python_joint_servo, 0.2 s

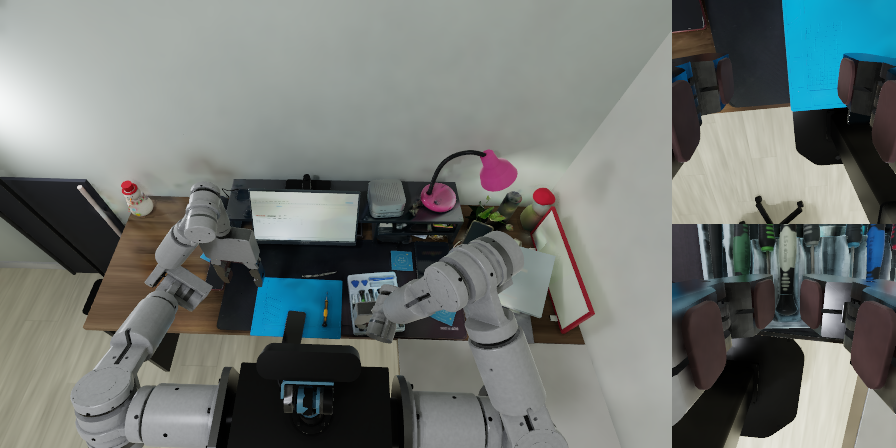R joints 42 114 113 111 140 -9 -114, 365 -163 24, 17 3 -99, 6 -100 -2, 31. L joints -150 -89 129 -110 -66 142 -77, 439 270 207, 0 0 -100, -13 -99 0, 97. Camera -104 -39 1334, 57 1 -82, 3 -100 1
right.servo_j([0.735, 1.989, 1.969, 1.946, 2.443, -0.162, -1.995])
right.gripper.move(0.031)
left.servo_j([-2.611, -1.556, 2.257, -1.917, -1.155, 2.482, -1.344])
left.gripper.move(0.097)

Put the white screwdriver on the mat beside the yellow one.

right.servo_j([0.733, 1.998, 1.968, 1.943, 2.444, -0.164, -1.992])
right.gripper.move(0.029)
left.gripper.move(0.095)
